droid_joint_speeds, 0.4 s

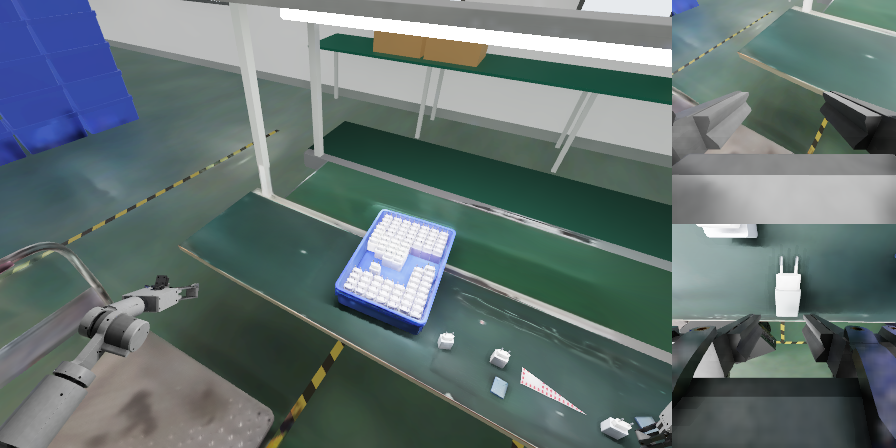R joints 80 -47 -74 -58 61 92 10, 265 -702 85, -32 18 -93, -50 -87 0, 47. L joints 79 96 -97 -81 12 43 -17, 688 473 161, 74 0 -67, -1 -100 0, 74. Torso joints 176. Base. Camera 105 -1 956, 74 1 -68, 1 -100 0

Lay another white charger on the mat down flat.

[-0.92, -0.27, 0.36, -1.26, -0.28, -0.84, 0.57, 0.22, 0.00, 0.00, 0.00, 0.00, 0.00, 0.00, 0.00, 0.00, 0.000, 0.000, 0.000, 0.000]
